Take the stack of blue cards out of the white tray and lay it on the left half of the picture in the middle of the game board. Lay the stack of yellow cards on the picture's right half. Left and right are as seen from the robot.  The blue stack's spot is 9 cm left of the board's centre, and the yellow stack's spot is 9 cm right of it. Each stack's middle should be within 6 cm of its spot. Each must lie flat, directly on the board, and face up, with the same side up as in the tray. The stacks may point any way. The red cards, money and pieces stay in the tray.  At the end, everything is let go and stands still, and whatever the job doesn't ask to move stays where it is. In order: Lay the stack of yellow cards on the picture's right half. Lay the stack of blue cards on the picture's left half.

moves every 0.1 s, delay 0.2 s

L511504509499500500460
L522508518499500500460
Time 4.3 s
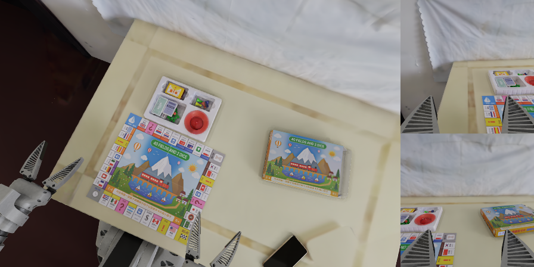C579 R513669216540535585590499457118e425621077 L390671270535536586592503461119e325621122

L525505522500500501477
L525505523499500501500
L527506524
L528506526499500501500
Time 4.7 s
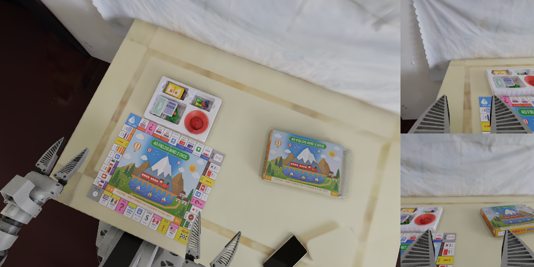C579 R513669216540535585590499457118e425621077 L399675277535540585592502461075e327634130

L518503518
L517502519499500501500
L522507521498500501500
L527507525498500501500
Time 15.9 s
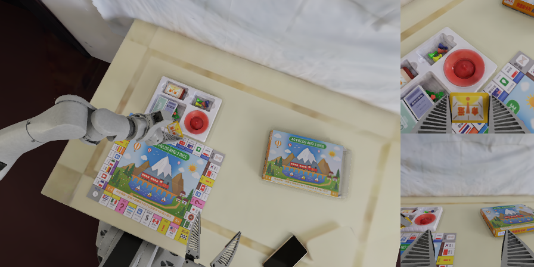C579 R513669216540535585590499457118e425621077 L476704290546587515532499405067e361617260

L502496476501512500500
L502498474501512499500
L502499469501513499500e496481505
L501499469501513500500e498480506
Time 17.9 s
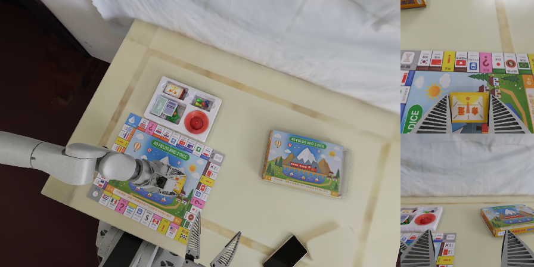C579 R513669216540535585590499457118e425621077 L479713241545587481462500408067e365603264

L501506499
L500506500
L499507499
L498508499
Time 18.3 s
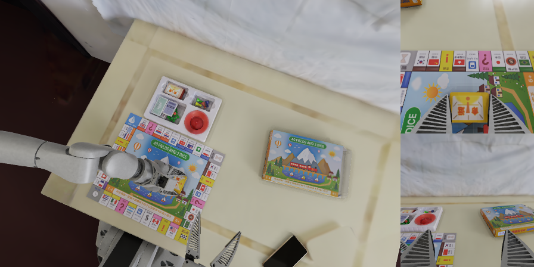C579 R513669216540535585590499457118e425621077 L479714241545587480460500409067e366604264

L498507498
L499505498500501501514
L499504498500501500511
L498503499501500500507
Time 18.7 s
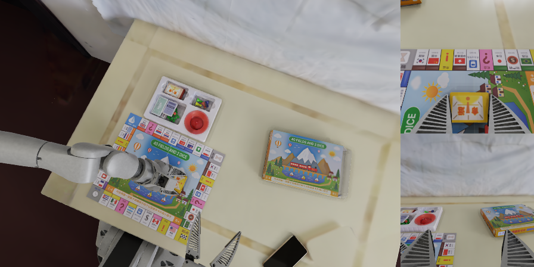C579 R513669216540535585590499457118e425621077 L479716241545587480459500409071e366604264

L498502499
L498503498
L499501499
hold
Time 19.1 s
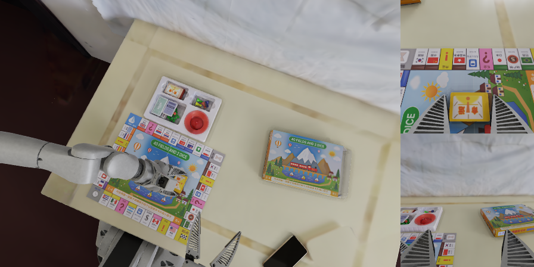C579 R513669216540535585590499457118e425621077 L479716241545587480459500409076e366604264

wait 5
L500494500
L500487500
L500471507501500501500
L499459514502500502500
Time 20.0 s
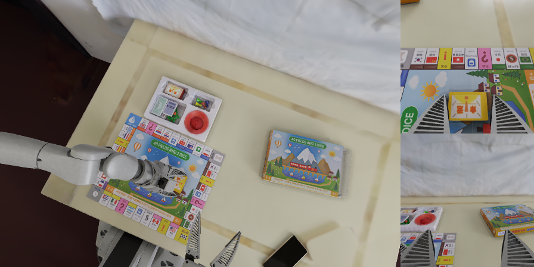C579 R513669216540535585590499457118e425621077 L478715241544588481459500409076e366602265

L497465535503500503495
L493476553505500504495
L493486568506499504494
L494491569505500504494
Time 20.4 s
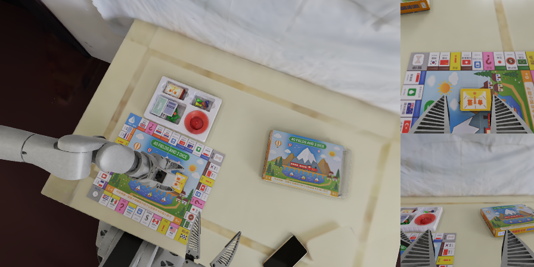C579 R513669216540535585590499457118e425621077 L476703253540590484459502409071e366594266

L494495569505500504500e510490500
L495494568505500503500e511495500
L494498563504499503500
L493499564504499503500
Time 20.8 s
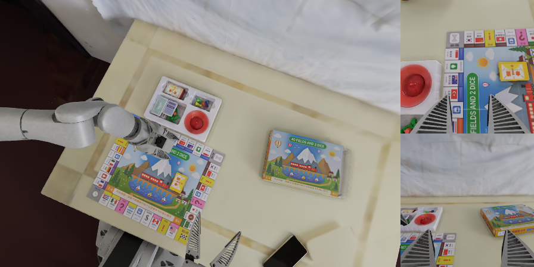C579 R513669216540535585590499457118e425621077 L472702281534594491459506409065e370588266

L495497559504500503500
L495498554504500503500
L497504545504500503500
L498509538503500502500
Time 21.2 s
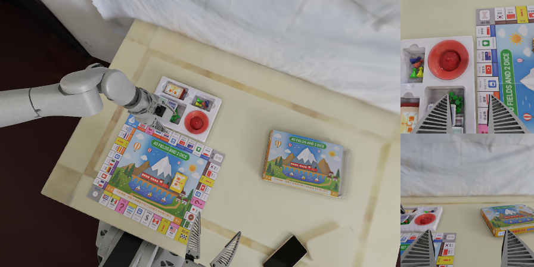C579 R513669216540535585590499457118e425621077 L468703305529596496459509409065e378587265

L499509524
L499510514501501501500
L499506506
L500502500
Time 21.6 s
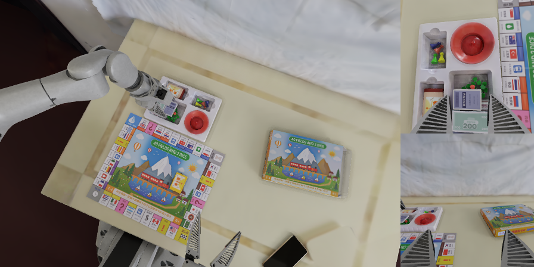C579 R513669216540535585590499457118e425621077 L467706317527596500459511409065e386589264

hold
hold
L501504499
L502508499499500501500
L503511499
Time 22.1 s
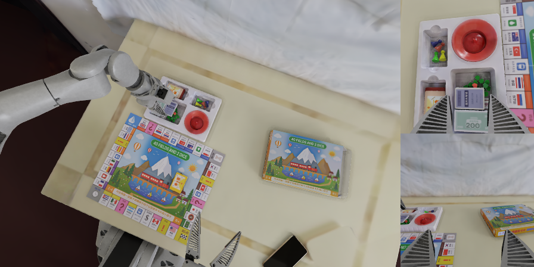C579 R513669216540535585590499457118e425621077 L467707318527596500459511409065e389590263

L503512498
L502512498
L501511499
L501510500
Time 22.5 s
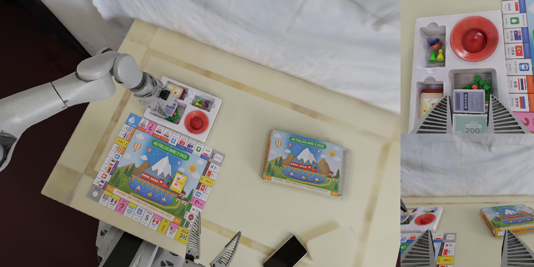C579 R513669216540535585590499457118e425621077 L468711317526597499459510409065e392592261

L500509500
L500508500
L500506501
L500504501
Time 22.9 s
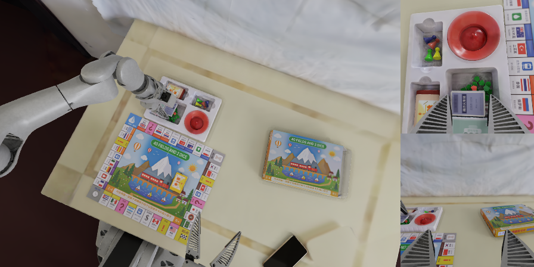C579 R513669216540535585590499457118e425621077 L468714317526597499459510409065e394594261

L501503500
L501501500500500500495e505499498
L500500501500500500495
L502497502500500499494
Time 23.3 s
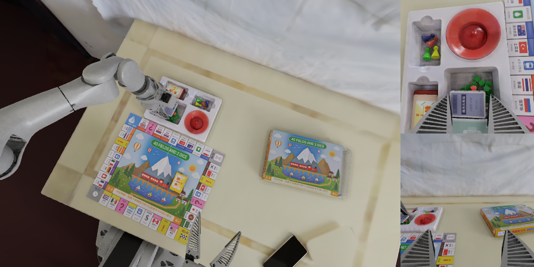C579 R513669216540535585590499457118e425621077 L467716317525597498459509409063e395595260

L502498502500499499494
L501499501500499500494
L500500500500500500495
L500500500500500500507
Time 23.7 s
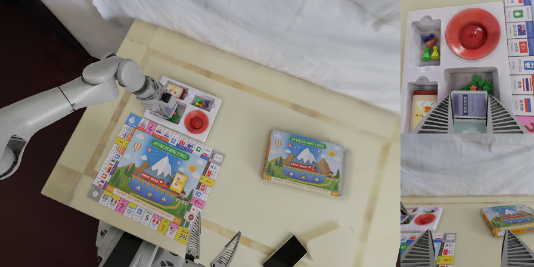C579 R513669216540535585590499457118e425621077 L468716317526597499459510409060e396595260

L501496500
L501493499
L500486500
L500480501
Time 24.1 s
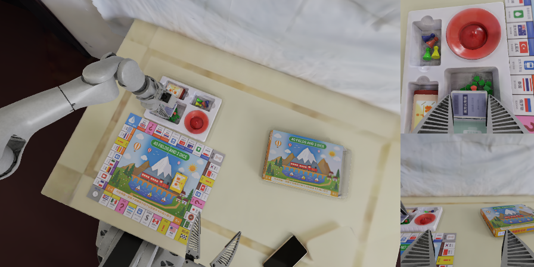C579 R513669216540535585590499457118e425621077 L468715317526597499459510409060e395594260

L500476501
L499476500
L499482500
L500488500
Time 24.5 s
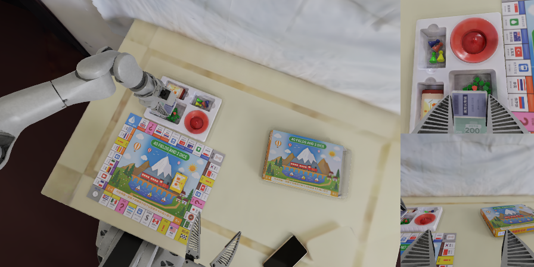C579 R513669216540535585590499457118e425621077 L468706317526597499459510409060e392589262

L500494499
L500498499
hold
hold
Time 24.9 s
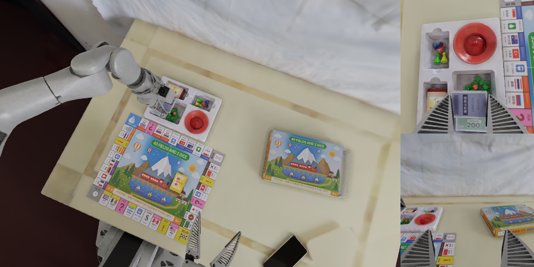C579 R513669216540535585590499457118e425621077 L468704318526597499459510409060e390587262

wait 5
L497499494
L494499489500501501500
L488500483500502501500
L485500477500503501500
L480500471500503502500
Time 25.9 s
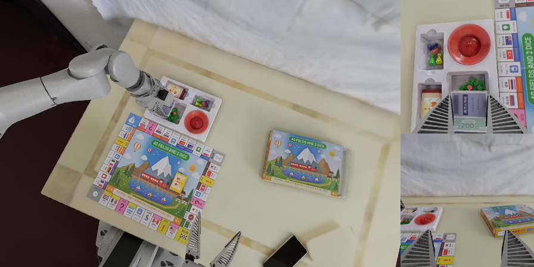C579 R513669216540535585590499457118e425621077 L466704312525597498458509410060e385585264

L479499469500503502500
L476499465500504502500
L475499461500505503500
L473499456500505503500
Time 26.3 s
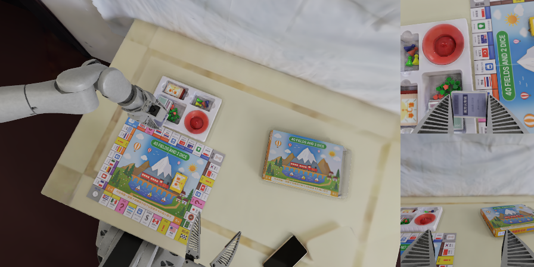C579 R513669216540535585590499457118e425621077 L458704299522597496453507412060e373582266

L472499454500505502500e466500499
L469500451500505503500e466503498
L467503448500505503500
L470511451500506503500
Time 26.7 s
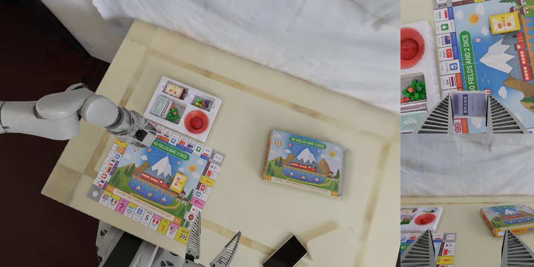C579 R513669216540535585590499457118e425621077 L447703279518598494446504416060e361581265

L471519455499506503500
L481526469500506503500
L488530482500505503500
L495524492500504502500
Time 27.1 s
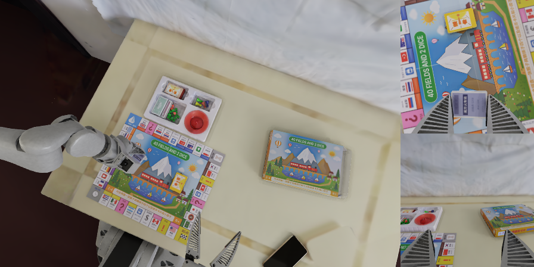C579 R513669216540535585590499457118e425621077 L437709261513599492439501421060e355583265

L500518497
L501513500e501513500
L500512500e500513500
L499508499
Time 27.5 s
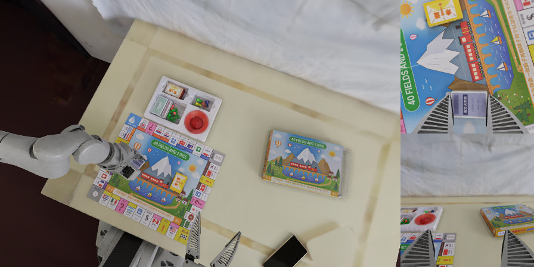C579 R513669216540535585590499457118e425621077 L436717259511599491436500423060e356587265

L500503500
L501501501
L502501501
L501501501
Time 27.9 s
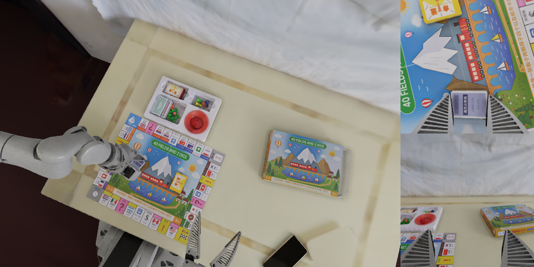C579 R513669216540535585590499457118e425621077 L435719259510599491437500423060e356589265

hold
hold
L500500500500500500514
L500500500500500500511
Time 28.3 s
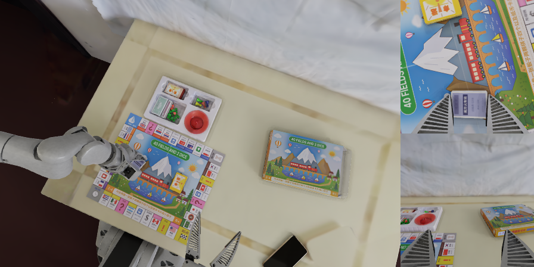C579 R513669216540535585590499457118e425621077 L435719259511599491436500423060e356590265

L500500500500500500506
hold
hold
hold
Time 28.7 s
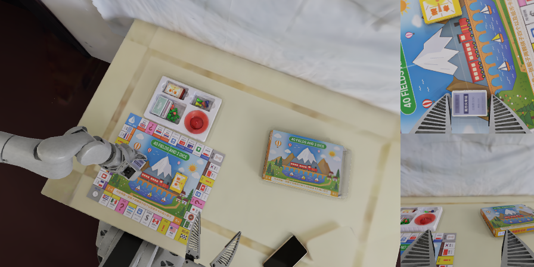C579 R513669216540535585590499457118e425621077 L435719259511599491436500423070e356589265

L500494500
L500489500
L500473500
L500462500
L500457501
L499456501
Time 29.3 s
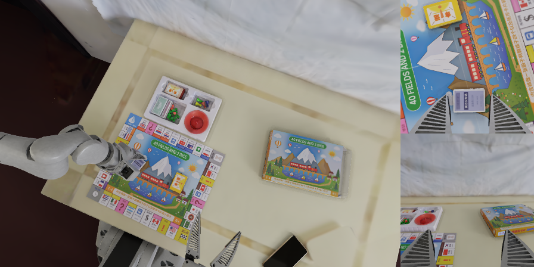C579 R513669216540535585590499457118e425621077 L436710259511599491436500423070e354585265

L500467500
L500479500
L499490498
L499496499
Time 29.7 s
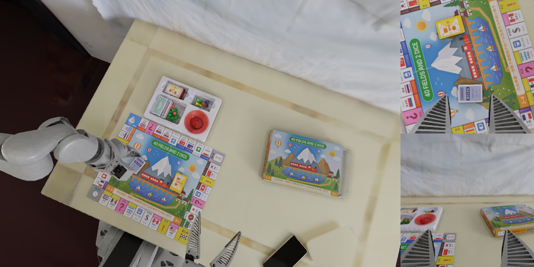C579 R513669216540535585590499457118e425621077 L436697260511599492436500423070e352578264

L498498498
L499499498
L499499497
L499499497
L499499498
hold
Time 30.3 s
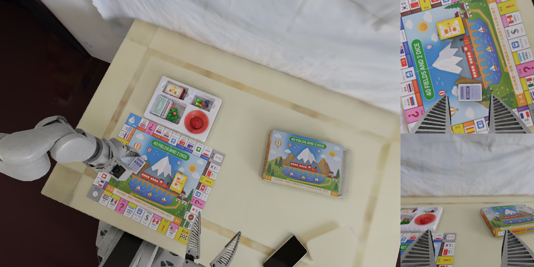C579 R513669216540535585590499457118e425621077 L436696260511599491436500423070e352577264

hold
hold
hold
hold
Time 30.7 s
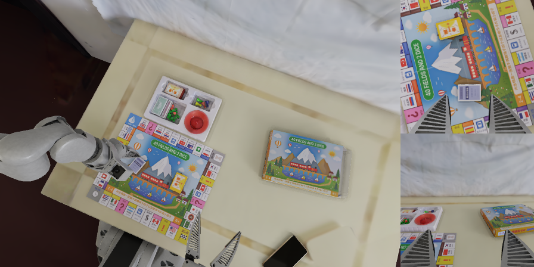C579 R513669216540535585590499457118e425621077 L436696259511599491436500423070e352577264

hold
hold
hold
hold
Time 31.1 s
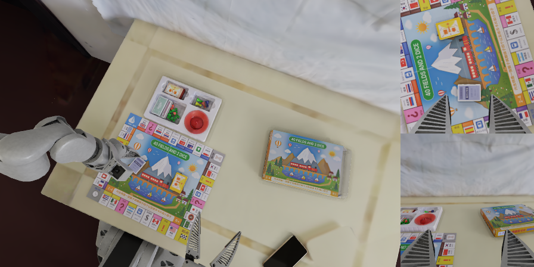C579 R513669216540535585590499457118e425621077 L436696259511599491436500423070e352577264

hold
hold
hold
hold
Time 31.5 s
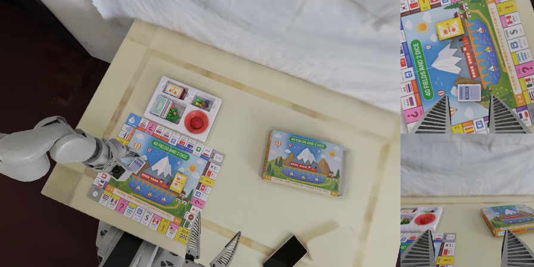C579 R513669216540535585590499457118e425621077 L436696259511599491436500423070e352577264

done
